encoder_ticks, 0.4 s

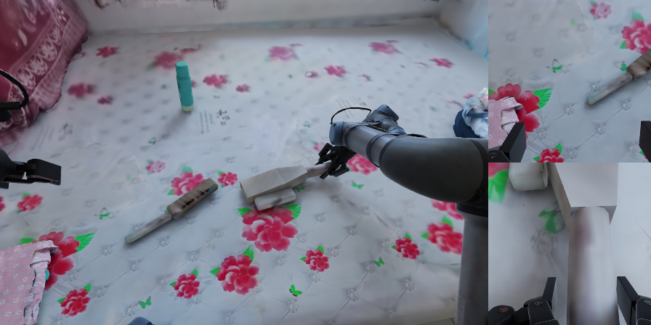R joints -97 -133 -79 -73 128 -114, 663 -362 30, -12 64 -76, 98 18 -1, 50. L joints -44 -53 -110 -85 71 41, 368 368 413, 47 1 -88, 1 -100 0, 87. Camera -6 9 841, 67 -8 -74, -10 -99 2
941,532,1146,1218,3508,751,50,1542,1445,792,1075,2854,2509,87

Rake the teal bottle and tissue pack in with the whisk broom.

939,561,1104,1205,3495,701,9,1542,1445,792,1075,2854,2509,87
